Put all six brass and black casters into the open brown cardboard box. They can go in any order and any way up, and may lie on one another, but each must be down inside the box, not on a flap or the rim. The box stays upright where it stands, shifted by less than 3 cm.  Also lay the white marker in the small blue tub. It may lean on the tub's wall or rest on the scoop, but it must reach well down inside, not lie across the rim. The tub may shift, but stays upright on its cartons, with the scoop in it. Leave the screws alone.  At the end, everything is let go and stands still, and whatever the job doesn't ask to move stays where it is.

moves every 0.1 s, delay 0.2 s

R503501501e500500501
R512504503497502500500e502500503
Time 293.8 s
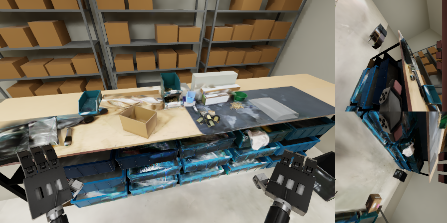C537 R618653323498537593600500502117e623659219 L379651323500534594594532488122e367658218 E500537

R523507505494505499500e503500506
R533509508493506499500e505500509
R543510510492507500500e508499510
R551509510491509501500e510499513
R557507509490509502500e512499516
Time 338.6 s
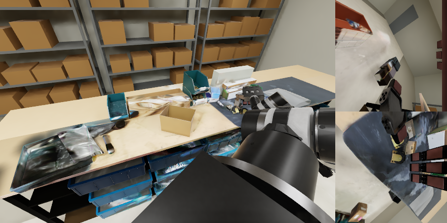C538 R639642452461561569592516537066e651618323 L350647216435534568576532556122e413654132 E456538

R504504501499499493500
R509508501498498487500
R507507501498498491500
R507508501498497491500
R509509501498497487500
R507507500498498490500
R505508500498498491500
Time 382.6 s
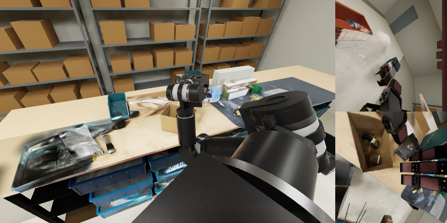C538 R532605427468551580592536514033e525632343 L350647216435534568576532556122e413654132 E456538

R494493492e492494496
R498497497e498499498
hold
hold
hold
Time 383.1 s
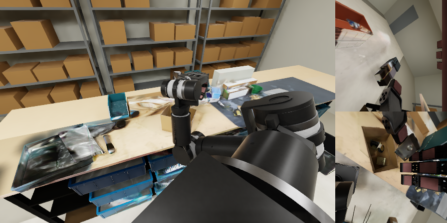C538 R529602423468550580591539512033e519628341 L350647216435534568576532556122e413654132 E456538

hold
R495503498500501500500
R490506497501503500500
R488506496500503500500
R489506496499503500500
R489506496500503500500e501500503
R489506496500503500500e502501505
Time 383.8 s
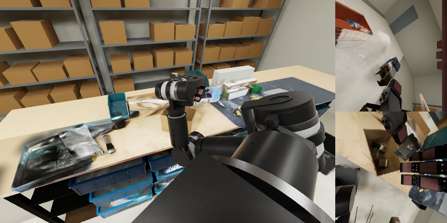C538 R524604421472550582591540507033e518628340 L350647216435534568576532556122e413654132 E456538

R490505497500503500500
R490505497500503499500
R489506496500503499500
R488506496500503500500
R489506496500503500500
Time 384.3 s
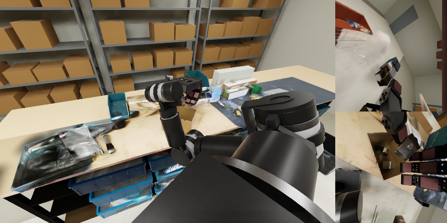C538 R518608419477550584592540502033e517627340 L350647216435534568576532556122e413654132 E456538

R490505496500503500500e500498505
R491507497500503500500e502500506
R492509498
R492510497500502499500
R492510497500503499500
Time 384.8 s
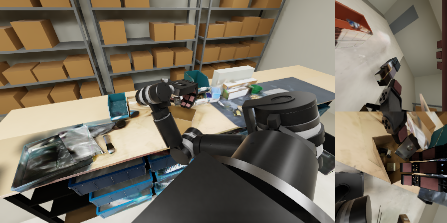C538 R513612418481549585592540497033e516626340 L350647216435534568576532556122e413654132 E456538

R494507498
R498509499
R499513499e508507503
R500514499e509507504
R501510501
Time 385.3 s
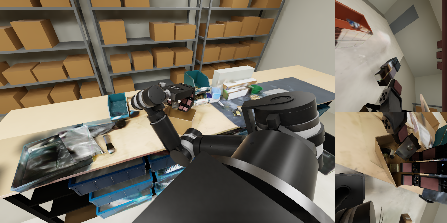C538 R510618416484549585592540494033e517628339 L350647216435534568576532556122e413654132 E456538

R500511500
R500513500
R501514500
R501514500
R500509500
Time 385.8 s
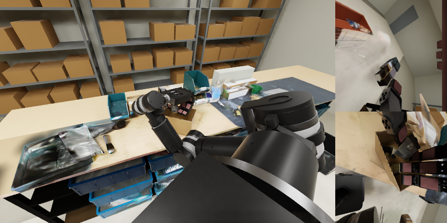C538 R510624416484549586592540494033e520631339 L350647216435534568576532556122e413654132 E456538

R500509500
R500512500
R501513500e508506503
R501514500e508506503
R501508500
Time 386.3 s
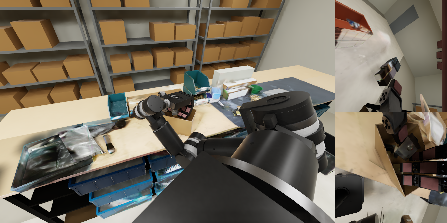C538 R510631416484549585592540494033e523634338 L350647216435534568576532556122e413654132 E456538

R500508500
R500512500
R500512500
R500511500
R501506500500500500529
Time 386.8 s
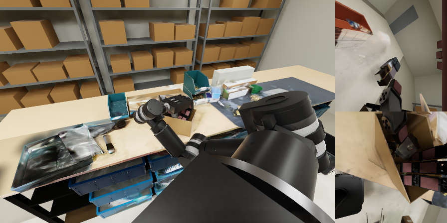C538 R510637416484549586592539494033e526636338 L350647216435534568576532556122e413654132 E456538

R501502500500500500529
R500500500500500500507
hold
hold
hold
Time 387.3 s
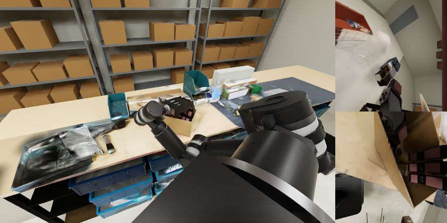C538 R510638416484549586592539494060e526636338 L350647216435534568576532556122e413654132 E456538

hold
R500478500
R500456500
R503451501
R507451502501501500500
R524460504501504497500
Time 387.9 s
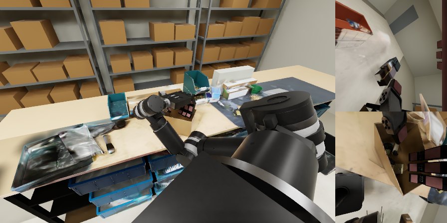C538 R512624416484550585592539494060e523632341 L350647216435534568576532556122e413654132 E456538

R540468505502506495500
R545471505502507494506
R545472505502507494506
R545472505502507494500
R545472505501506495500
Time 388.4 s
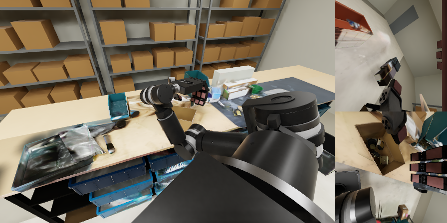C538 R531605418498549587594530485067e522627350 L350647216435534568576532556122e413654132 E456538

R545472506501506495505
R545472506502507494505
R526484503502504497500e503498506
R505497501e497500497
hold
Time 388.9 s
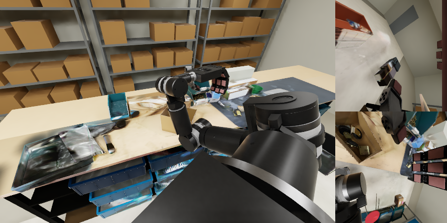C538 R553591421512546588595521476071e527626358 L350647216435534568576532556122e413654132 E456538

hold
hold
R504504506499500499500e504502502
R517517522496501496500e517508506
R535534540493501494500e534516511
R554550553491501494500e550521514
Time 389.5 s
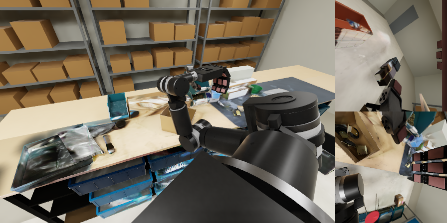C538 R556595426513548587595518476071e533629359 L350647216435534568576532556122e413654132 E456538

R572562558490501495500e563523514
R589567555491502497500e573520512
R603566548492503499500e580515510
R608557537494503502500e580508506
R603543528498503504500e575501503
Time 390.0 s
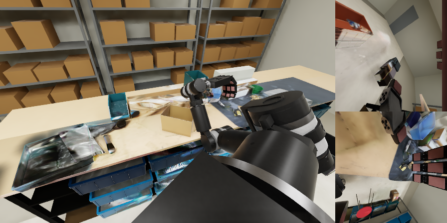C538 R596628456518560578596508472071e563637365 L350647216435534568576532556122e413654132 E456538

R589528519500503504500e564496501
R568516512501502504500e549493500
R540506505502501502500e528495499
R515501501e510498500
R502500500
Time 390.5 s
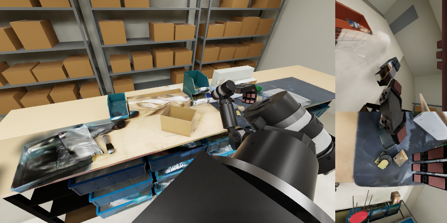C538 R637642466516561578594515469071e592637366 L350647217436534568576532556122e413654132 E456538

hold
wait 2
R502503499493500497500
R504507497487500494500
R504507498486499493500
R504507498486499492500
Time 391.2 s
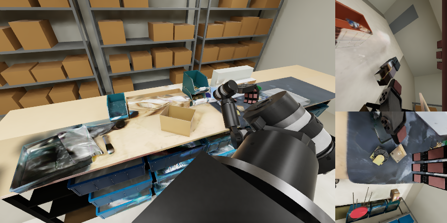C538 R638644465519568571594507468071e594636368 L350647216435534568576532556122e413654132 E456538

R505507498486500492500
R504506498486499493500
R503507498489499495500
R503509498492500496500
R501510499496500497500
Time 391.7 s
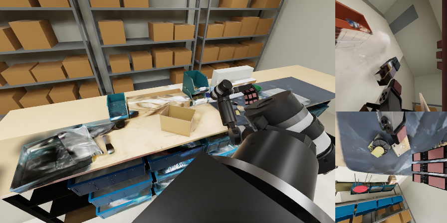C538 R641648464528581552595486470071e592633371 L350647216435534568576532556122e413654132 E456538

R499511501
R499512500
R500512500
R500512500
R500512500
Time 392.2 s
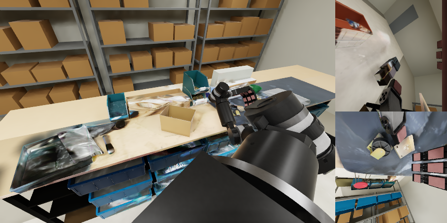C538 R641654464530582549594483471071e591634371 L350647216435534568576532556122e413654132 E456538

R500506500499500500488
R499501500499500500488
hold
hold
hold
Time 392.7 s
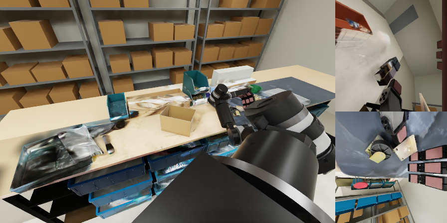C538 R641657464530582549594482471058e591634371 L350647216435534568576532556122e413654132 E456538

hold
hold
R500500500500500500487
R500500500500500500487
hold
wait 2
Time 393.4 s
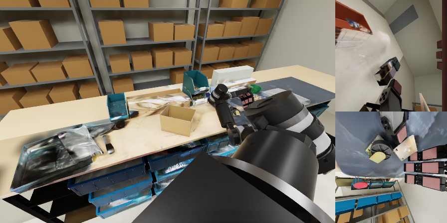C538 R641657464530582549594482471045e591634371 L350647216435534568576532556122e413654132 E456538

hold
R500500500500500500488
R500500500500500500488
hold
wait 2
R499485500
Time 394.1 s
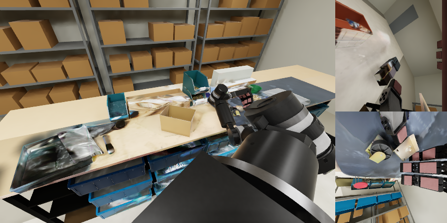C538 R641657464530582549594482471033e591634371 L350647216435534568576532556122e413654132 E456538

R499470500
R489465497503499502500
R478466494505498505500
R466470490507498507500
R458471486509497508500
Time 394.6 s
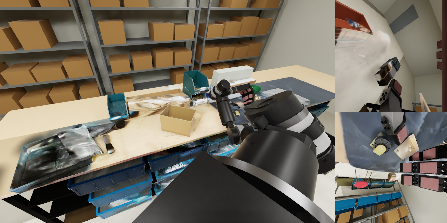C538 R637643462527581551595486472033e589634371 L350647216435534568576532556122e413654132 E456538

R455472485509497508500
R456472485509497508500
R456471486509496509500
R456472486509497509500
R455472486509497508500
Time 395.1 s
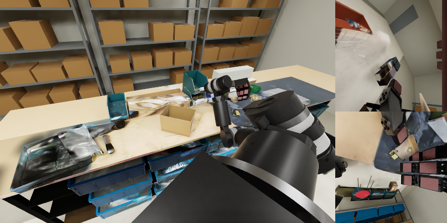C538 R613627453511575565597506476033e578636370 L350647216435534568576532556122e413654132 E456538

R454471485509497508500
R456471486509497509500
R455471486509497509500
R455471485509497508500
R455471485509496508500
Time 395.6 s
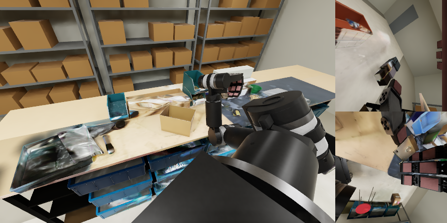C538 R589612445497563577595525484033e562633371 L350647216435534568576532556122e413654132 E456538

R456471486509496508500
R455471485509497509500
R474484492505498505500
R494496499
hold
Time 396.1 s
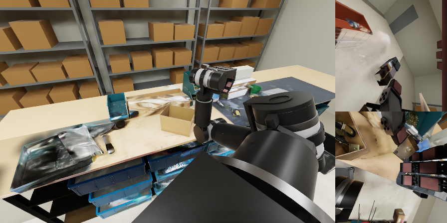C538 R568598438484550585592540494033e546627371 L350647216435534568576532557122e413654132 E456538

hold
hold
R485507499498500501500e492500495
R448524494495499502500e475502482
R409538482494499502500e457503465
R392538466497499500500e449501453
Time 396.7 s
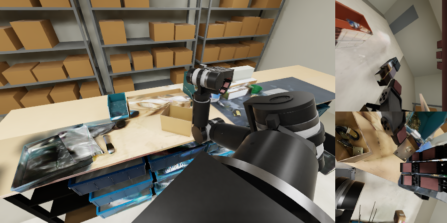C538 R559603436484552584591541492033e539627365 L350647217436534568577532556122e413654132 E456538

R393528454501499498500e450498448
R414516454504499497500e460496453
R447505468505498497500e476497469
R481500487e492499488
R497500498
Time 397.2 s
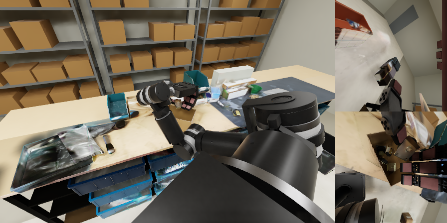C538 R510616417484550585592539494033e520627346 L350647215435534568576532557122e413654132 E456538

hold
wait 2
R500505500
R501511500500501501500
R501514500
R501512500
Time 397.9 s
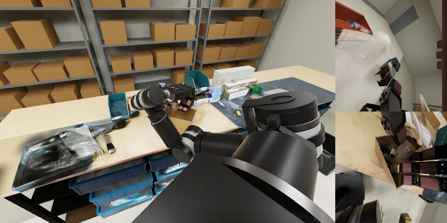C538 R510618416484550585592540494033e519628343 L350647216435534568576532556122e413654132 E456538

R501512500
R500513500
R501513500
R501512500
R501512500
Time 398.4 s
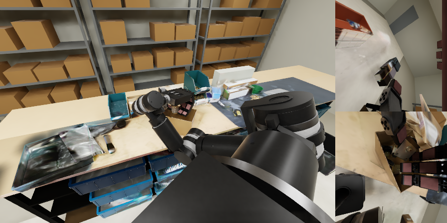C538 R510625417484550585591540494033e521631342 L350647216435534568576532556122e413654132 E456538

R501513500
R500514499
R500511499
R501510500
R501510500
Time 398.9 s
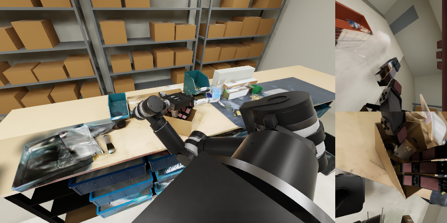C538 R510632416484550585591540493033e524634340 L350647216435534568576532556122e413654132 E456538

R501510500
R500510500
R500505500500500500529
R501501500500500500529
R501500500500500500507
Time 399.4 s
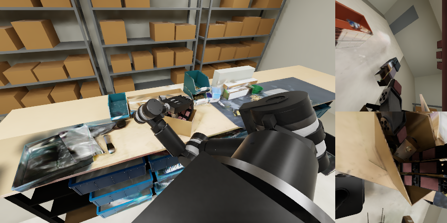C538 R510637417484550585591540493053e526636339 L350647216435534568576532556122e413654132 E456538

hold
hold
hold
hold
R500482500
